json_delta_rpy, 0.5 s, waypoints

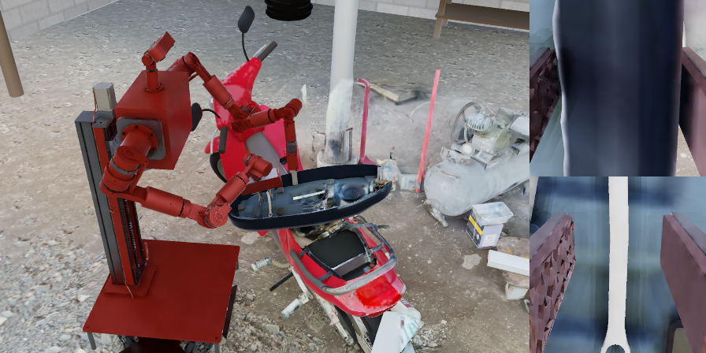R 377 91 705, 17 46 -87, 95 14 26, 32. L 481 216 714, 12 0 -99, -9 100 -1, 41. Camera 548 -1556 1937, -9 82 -56, 99 11 0

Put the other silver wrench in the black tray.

{"right": {"position": {"x": 7.2, "y": 14.9, "z": -35.7}, "rotation": {"roll": -0.1, "pitch": 0.0, "yaw": -0.1}}, "left": {"position": {"x": 0.1, "y": 0.0, "z": -0.1}, "grip": 0.00}}
